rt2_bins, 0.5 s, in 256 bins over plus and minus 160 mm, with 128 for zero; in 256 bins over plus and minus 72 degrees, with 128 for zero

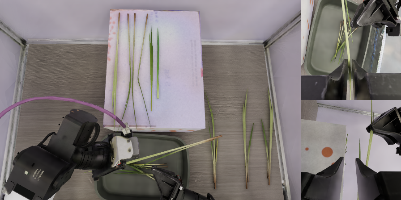R 206 -28 219, 39 92 5, -20 3 98, 21. L 241 62 287, -12 -73 -67, -92 -17 35, 5. Camera 298 -5 851, 21 -2 -98, -1 -100 2

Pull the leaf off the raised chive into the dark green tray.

0 127 126 128 129 125 129 192 128 128 128 128 129 128 248
